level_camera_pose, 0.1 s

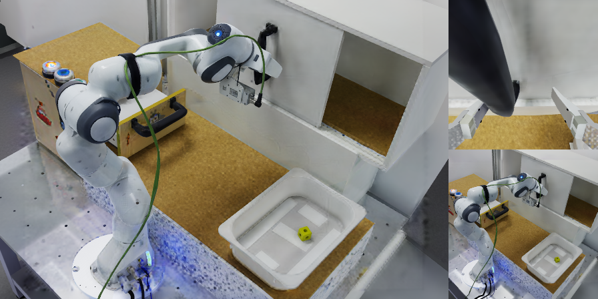R 193 877 1406, 53 66 54, 74 -4 -68, 80. Camera 1264, 4 66 75, 100 -6 0
R548719601553566554574496432080

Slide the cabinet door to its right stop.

R566719588551564557574500433079
